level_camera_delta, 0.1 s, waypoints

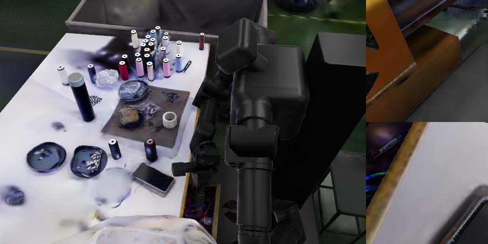R 53 1167 553, -12 93 -36, -24 32 92, 39. L 185 1208 547, -55 67 50, 26 71 -66, 30. Camera 1325, 0 76 65, 100 0 0

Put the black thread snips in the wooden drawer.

R503469507500499500501 L500500500499501499501
